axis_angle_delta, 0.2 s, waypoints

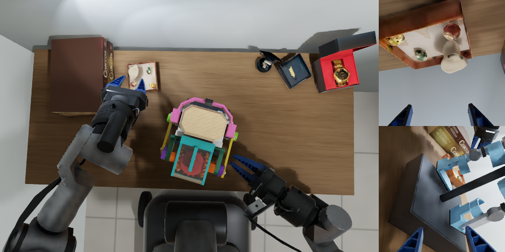R 239 -104 93, 56 79 -26, 53 -10 84, 39. L 474 202 106, 70 -6 -72, 17 98 7, 49. Camera 292 5 858, 6 4 -100, 1 -100 -4

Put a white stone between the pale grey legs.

right position: 0.0 0.0 0.0; gripper: 4.0
left position: 0.1 0.5 -1.2; rotation: -0.54 -0.03 0.84 4.2; gripper: 5.0
